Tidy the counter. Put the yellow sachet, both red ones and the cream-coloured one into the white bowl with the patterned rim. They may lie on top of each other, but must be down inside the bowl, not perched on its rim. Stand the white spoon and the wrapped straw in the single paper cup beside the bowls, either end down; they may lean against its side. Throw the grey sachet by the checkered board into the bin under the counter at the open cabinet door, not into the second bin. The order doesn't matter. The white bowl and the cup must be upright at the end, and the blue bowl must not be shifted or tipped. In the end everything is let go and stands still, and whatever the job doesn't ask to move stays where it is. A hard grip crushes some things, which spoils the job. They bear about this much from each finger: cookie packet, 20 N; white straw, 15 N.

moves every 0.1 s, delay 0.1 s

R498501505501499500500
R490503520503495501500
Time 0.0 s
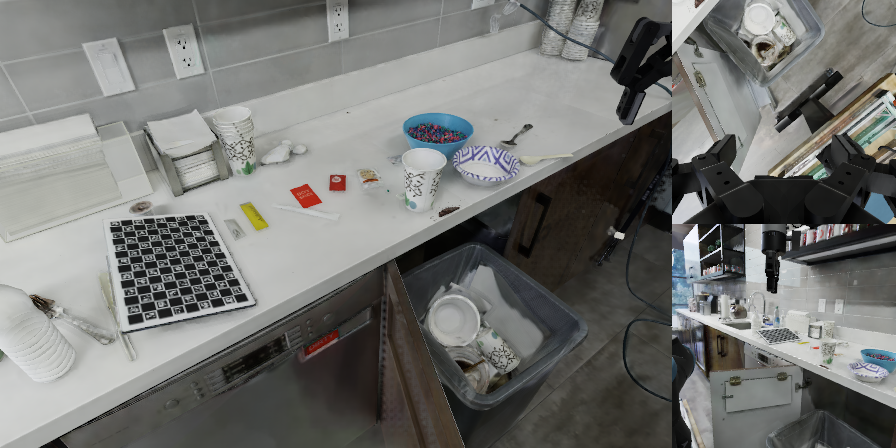C541 R591555347501600499598498481085

R478507541506490501500
R463512566510483502500
R445518587514477502500
R427525602517472503500
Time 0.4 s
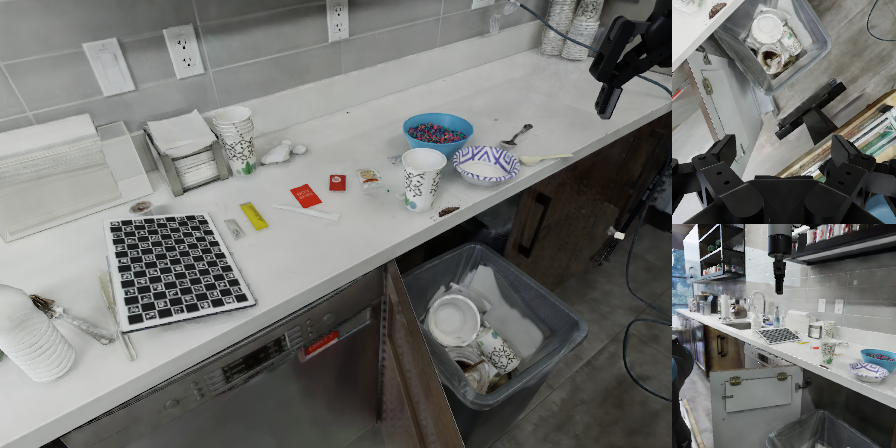C541 R587557355501600504599500488085

R438522582514477502500
R425528585515475503500
R414534584516473503500
R401540585518471503500
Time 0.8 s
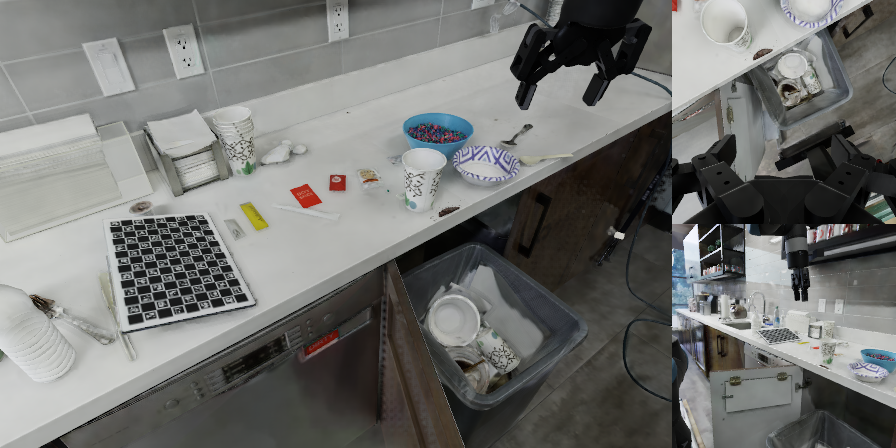C541 R569563380496598518599502511085

R418534565514476503500
R415536559514476503500
R418536549513478503500
R423535541512480502500
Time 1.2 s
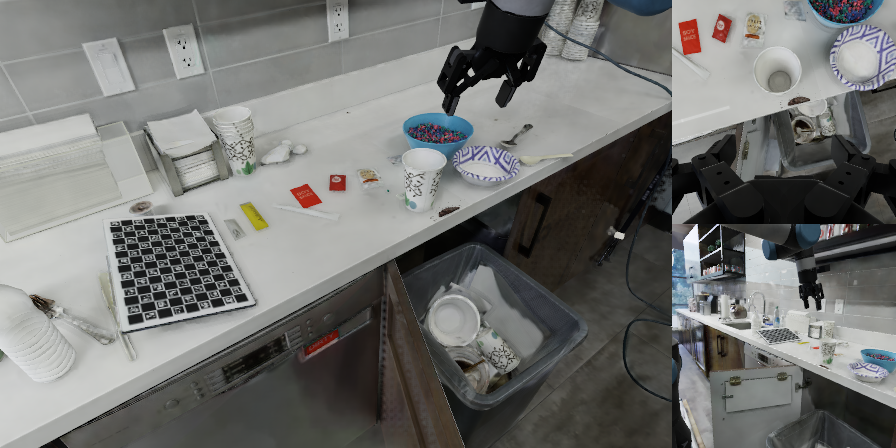C541 R550570395489596527595502530085

R437529531510484502500
R456521520507489501500
R473513511504493501500
R486508505502496500500
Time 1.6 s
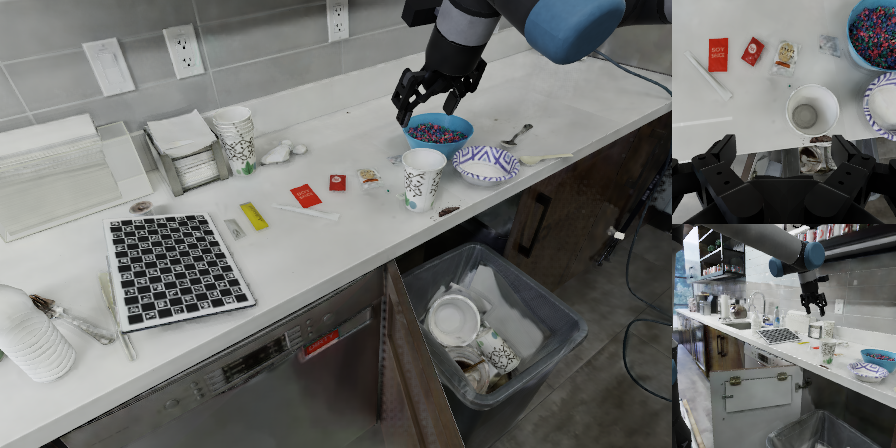C541 R535577403483593534590500543085

R493505502
R496503501
R498503500
R499502500
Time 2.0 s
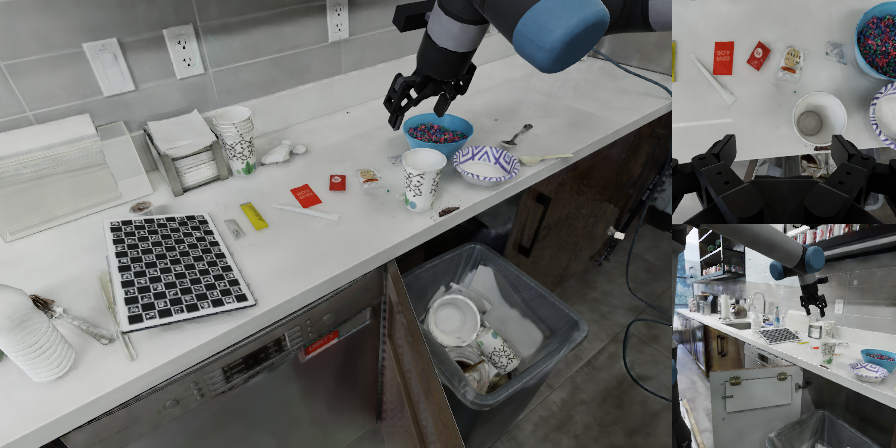C541 R533578404482592535589500545085

hold
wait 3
R499501503499501500500
R493503510497503500500
R484508521495506500500
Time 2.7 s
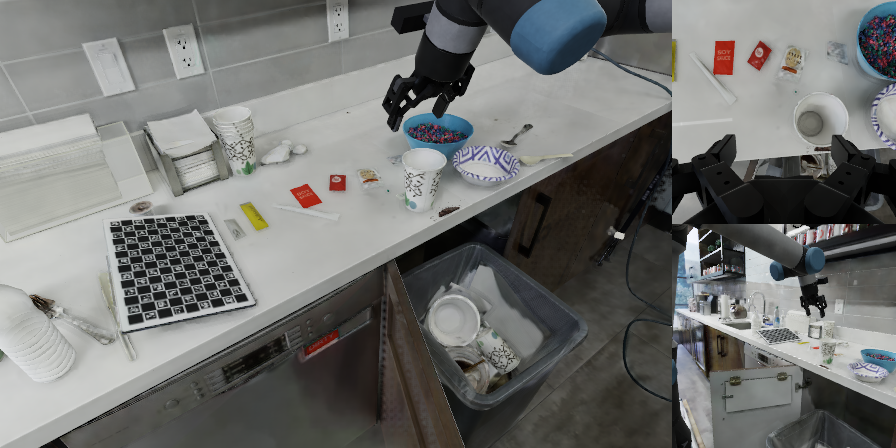C541 R532579405483592534589500545085

R473514534491510500500
R462523545488514500500
R453533554485517500500
R447544559483520499500
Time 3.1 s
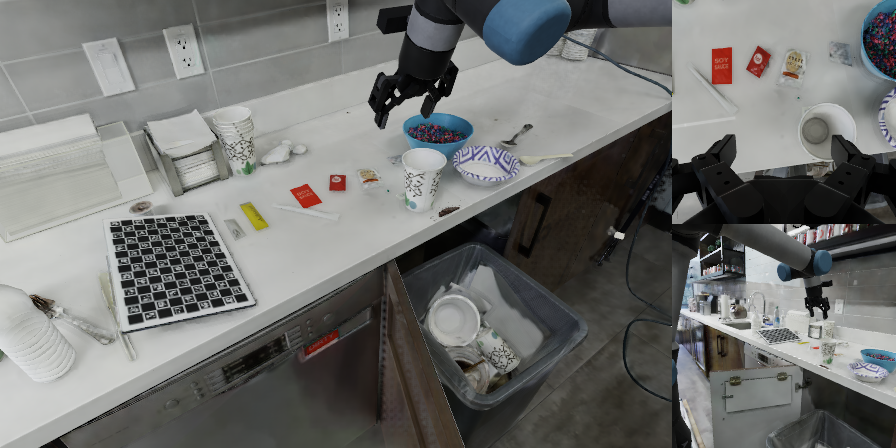C541 R525582413485595529593503537085

R443555560482522498500
R441564558481523497500
R443572552481523495500
R446577545482523495500
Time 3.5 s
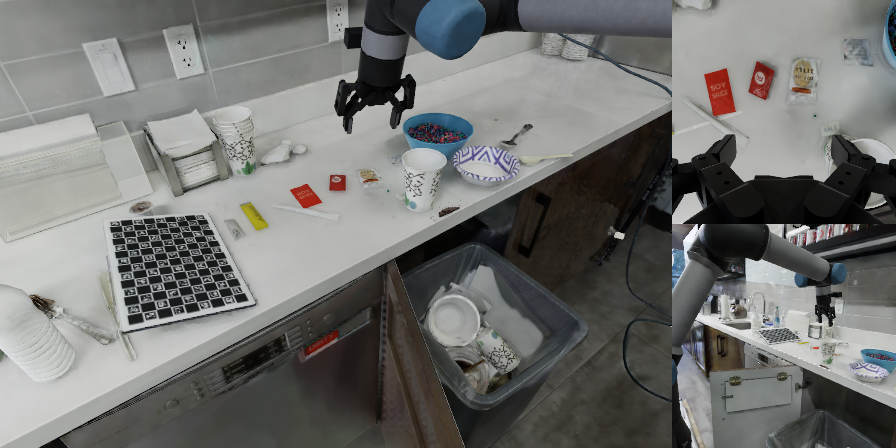C541 R513593426490598518597506522085

R452577535484522494500
R460573526486519494500
R468563518489516494500
R477548511492512496500
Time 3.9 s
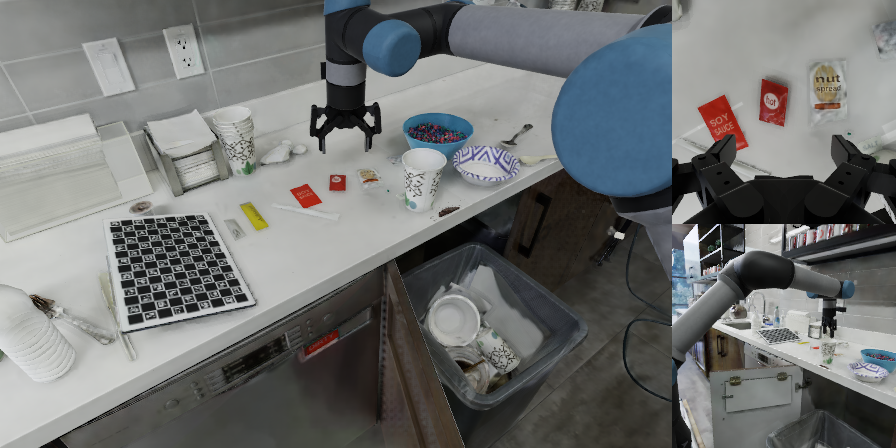C541 R500613437497600504600503502085

R486532506495508497500
R492519503497505498500
R496511501498503499500
R498506501
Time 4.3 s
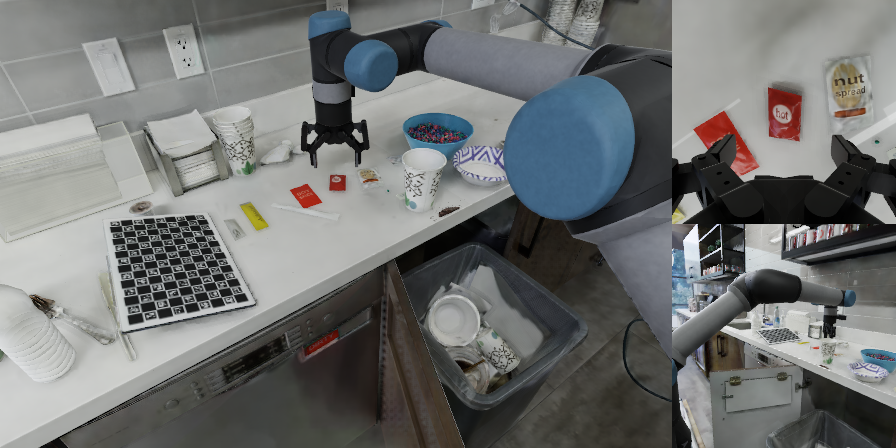C541 R497620438500600501600500495085

R499503500
hold
hold
hold
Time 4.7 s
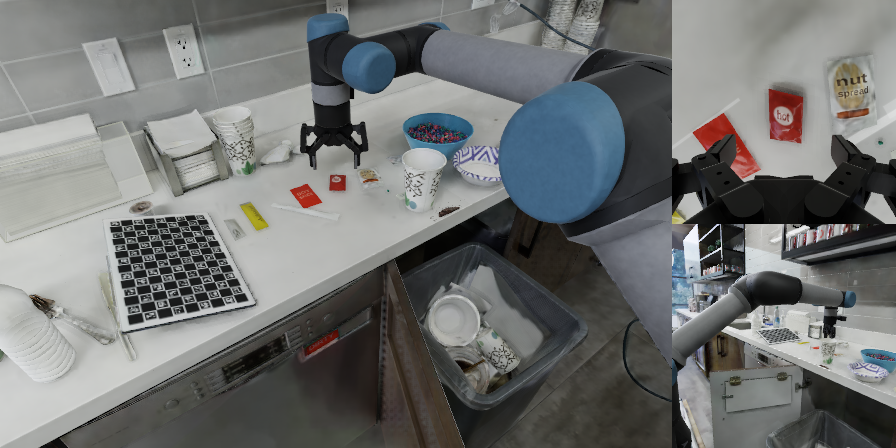C541 R497621438500600500600500495085

hold
hold
R501504501500500500463
R501508503500500500463
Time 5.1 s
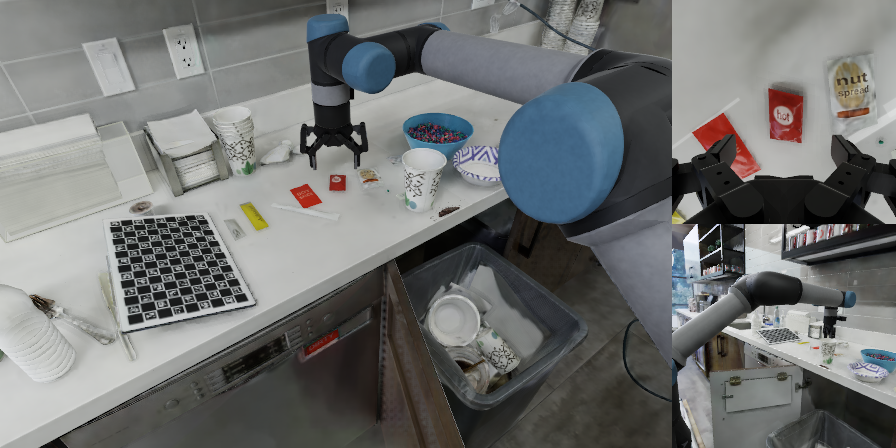C541 R497621438500600500600500494085

R502512504500500500463
R502515505
R502516505500499500477
R502515505500499500491
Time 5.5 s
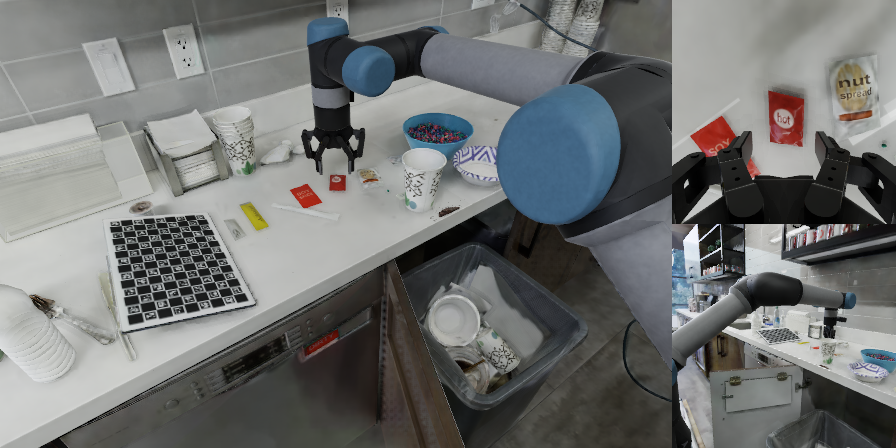C541 R497623439500600500600500494052

R503514505
R503513504
R503512504
R503511504
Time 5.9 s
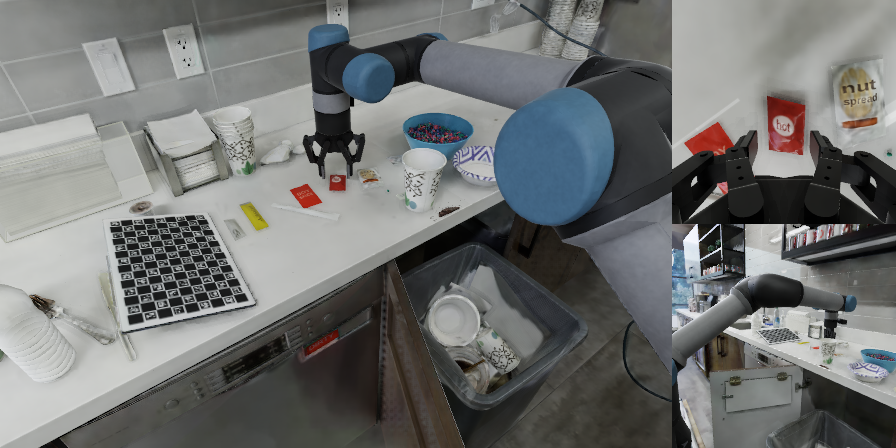C541 R497626440500600500600500495048

R502511503
R502510502
R502509502
R502508501
